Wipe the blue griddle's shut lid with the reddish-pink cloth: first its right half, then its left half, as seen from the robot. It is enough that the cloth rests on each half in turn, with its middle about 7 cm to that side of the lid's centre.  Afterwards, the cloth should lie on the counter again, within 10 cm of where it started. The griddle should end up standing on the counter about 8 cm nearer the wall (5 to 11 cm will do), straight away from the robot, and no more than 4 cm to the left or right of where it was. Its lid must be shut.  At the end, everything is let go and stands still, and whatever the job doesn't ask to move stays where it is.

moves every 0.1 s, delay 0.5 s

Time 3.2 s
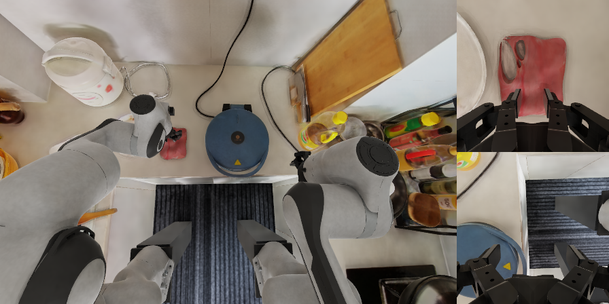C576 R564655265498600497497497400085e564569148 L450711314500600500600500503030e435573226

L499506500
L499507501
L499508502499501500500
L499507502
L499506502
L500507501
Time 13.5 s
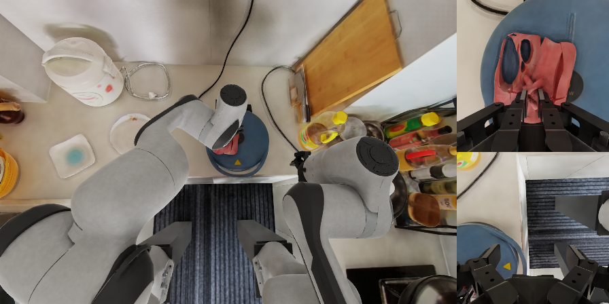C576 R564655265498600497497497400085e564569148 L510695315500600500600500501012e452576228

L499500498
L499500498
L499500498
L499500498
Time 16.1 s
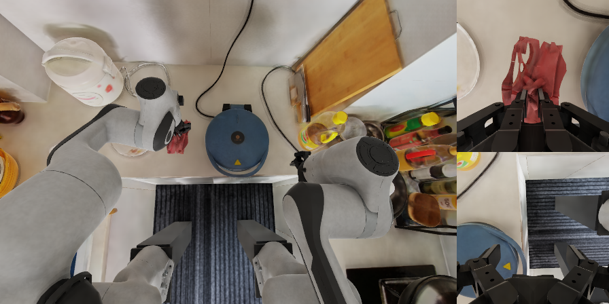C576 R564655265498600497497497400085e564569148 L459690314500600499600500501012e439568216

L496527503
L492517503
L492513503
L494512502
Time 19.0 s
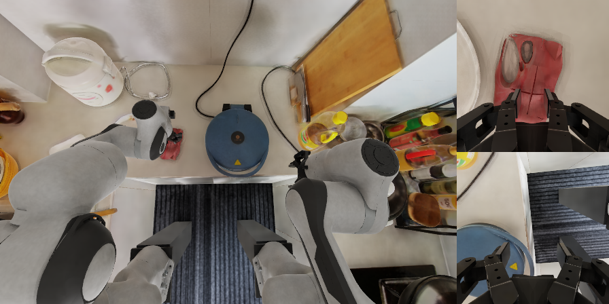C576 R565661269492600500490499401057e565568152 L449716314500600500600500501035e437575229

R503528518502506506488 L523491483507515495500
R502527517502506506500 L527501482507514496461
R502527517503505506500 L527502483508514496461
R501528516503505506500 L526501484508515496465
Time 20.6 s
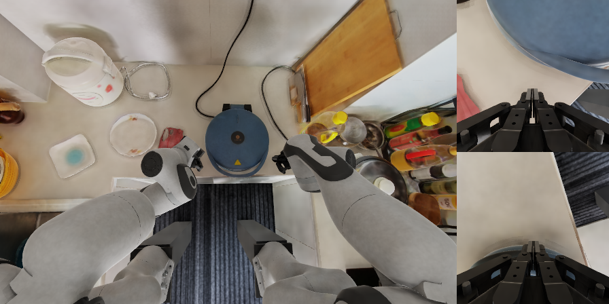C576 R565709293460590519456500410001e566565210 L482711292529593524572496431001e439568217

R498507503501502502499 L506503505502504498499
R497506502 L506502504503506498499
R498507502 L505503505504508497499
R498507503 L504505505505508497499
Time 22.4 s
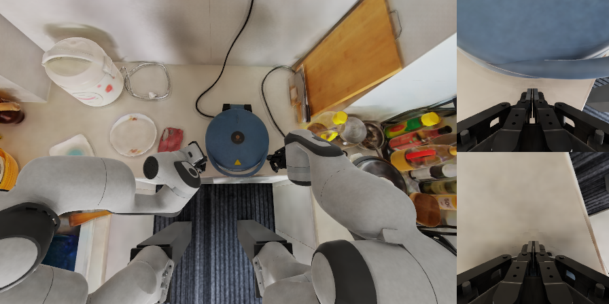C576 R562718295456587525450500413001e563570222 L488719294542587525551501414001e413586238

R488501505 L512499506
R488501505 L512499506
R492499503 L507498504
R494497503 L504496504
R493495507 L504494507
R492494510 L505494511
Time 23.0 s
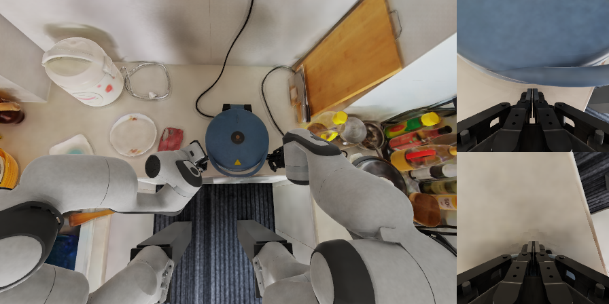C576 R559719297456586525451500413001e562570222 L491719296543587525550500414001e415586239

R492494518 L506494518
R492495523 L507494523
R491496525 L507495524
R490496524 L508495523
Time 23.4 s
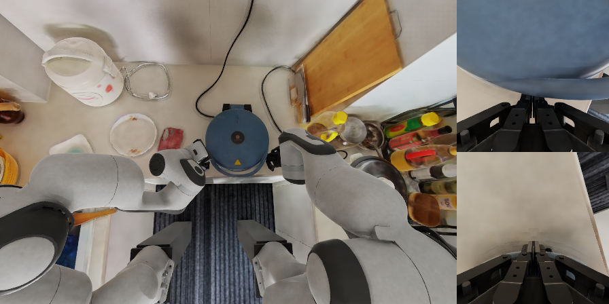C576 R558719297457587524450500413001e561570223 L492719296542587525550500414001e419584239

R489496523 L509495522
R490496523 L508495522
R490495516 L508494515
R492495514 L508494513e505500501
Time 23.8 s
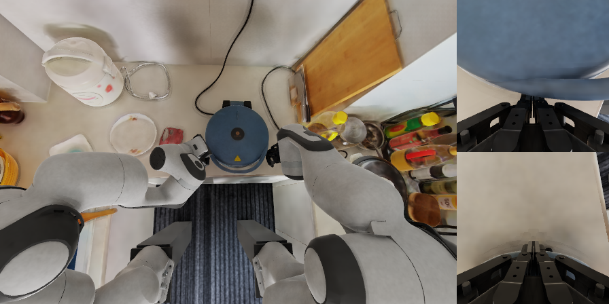C576 R558718303457587525450500413002e561572225 L492718303541587525551501414001e425583238

R493494515 L510494517
R493495517 L508494518
R493496511 L507495512
R492497509 L506496510
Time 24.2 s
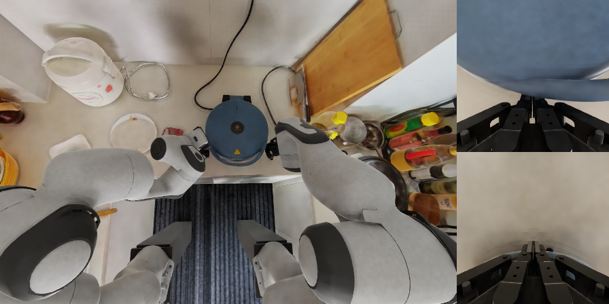C576 R558719310458587524450500413002e560574229 L491719309541588525551501414001e430582238

R492497510 L507496511
R492497513 L508496513
R491497513 L508497513
R491497511 L508497511
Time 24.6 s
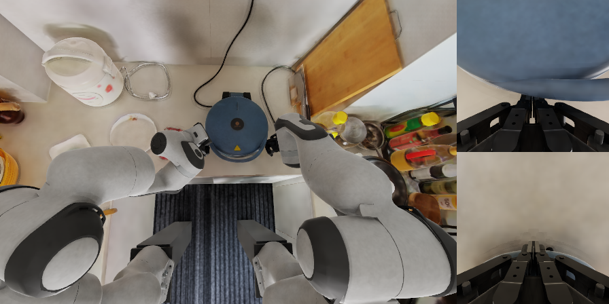C576 R558719314457587524450500413002e560575231 L491719313541588525551500414002e431582239

R491497508 L508496508
R491496506 L509495506
R491495505 L509495505
R491495505 L508495505
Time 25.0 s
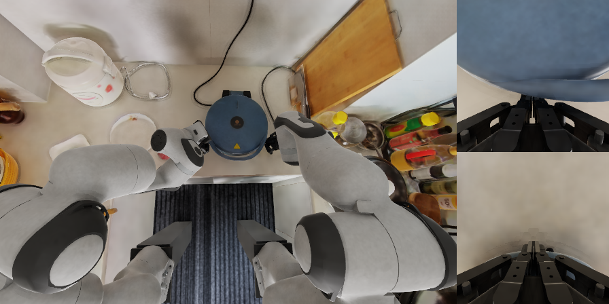C576 R558719316457587524450500413002e560576232 L491719316541588525551501414002e432583239

R491495505 L508495505
R491495505 L508495505
R491495505 L508495505
R491495505 L508495505
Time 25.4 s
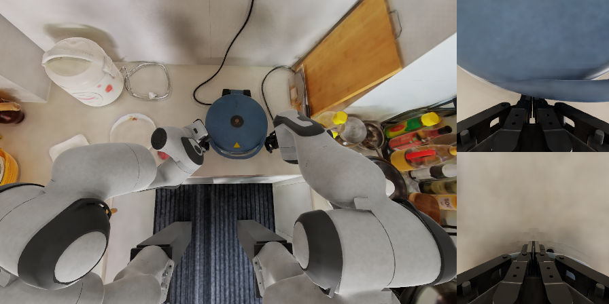C576 R558719317457587524450500413002e559576233 L491719316541588525551500414002e434582239

R491495505 L508495505
R491495505 L508495505
R491495505 L508495505
R491495505 L508495505
R497492501498498497540 L500489500498500503540
R502489498496497492540 L491484496496500507540
R506483492495498491540 L480477492495500508540
R507482486495499493540 L473479490495500507540
R509482484496499494540 L468484492495500507540
R509478483495499491540 L463478494495500508540
R504473480495498490540 L459472494495500509540
R500468479494498489534 L451469495494499510536
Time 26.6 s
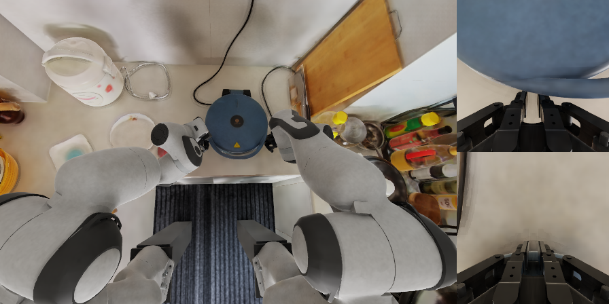C576 R559716316465592520453501412023e559575230 L488713315535591521551501414022e439577232

R501468478494499489525 L451470494493499510527
R503470479494498489515 L455471495493500510519
R501469480495498489506 L456470496494500510510
R501471480494499489500 L456472496494500510500
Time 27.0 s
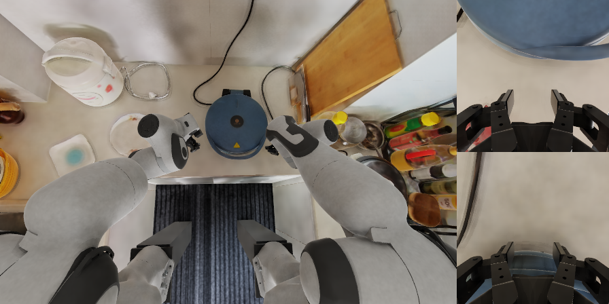C576 R562707310475596513455500411060e560569219 L472704313524596515551501414058e440570220

R501473482494499489500 L459475495494500510500
R500485490497499494500 L479486498496500506500
R501496498 L496496500
R502504500 L504503499
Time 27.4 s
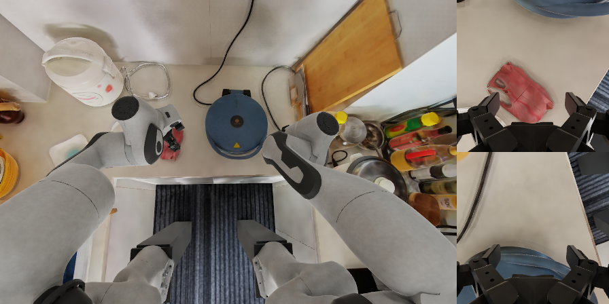C576 R562696303487599506458500409085e564564206 L454693311512599507551500414084e437566211

R500502500 L502502500
hold
hold
hold
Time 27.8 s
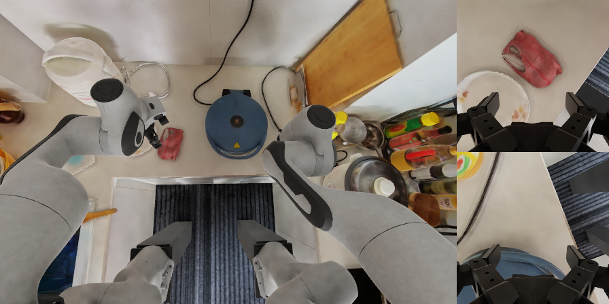C576 R562686297499600500459499409085e568562197 L441684310501600500551500414085e435564206

hold
hold
hold
hold
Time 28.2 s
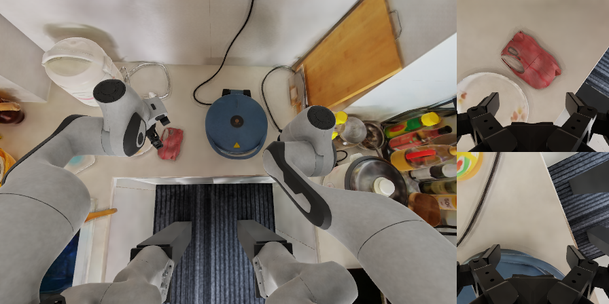C576 R562687297499600500459499409085e568562197 L441685310501600500551500414085e435564206

hold
hold
hold
hold
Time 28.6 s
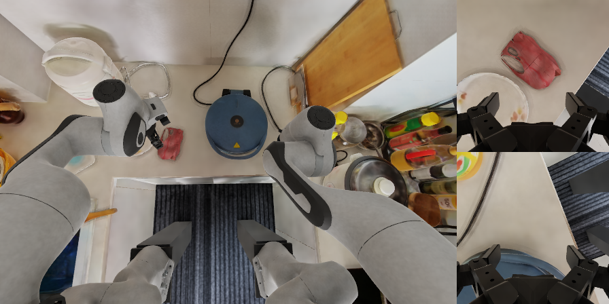C576 R562687297499600500459499409085e568562197 L442685310501600500551500414085e435564206

hold
hold
hold
hold
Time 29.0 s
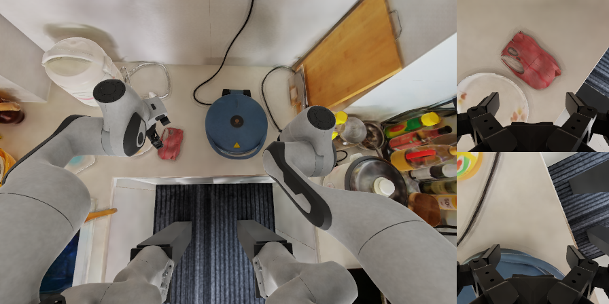C576 R562687297498600500459499409085e568562197 L442685310501600500551500414085e435564207

done
